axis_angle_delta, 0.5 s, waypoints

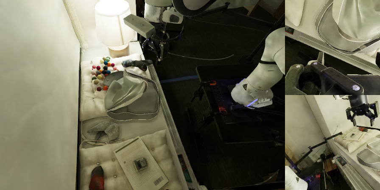R 570 -37 321, 8 15 -99, 54 -84 -8, 88. Camera 632 432 756, -3 -55 -84, -100 5 0

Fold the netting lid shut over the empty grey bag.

done
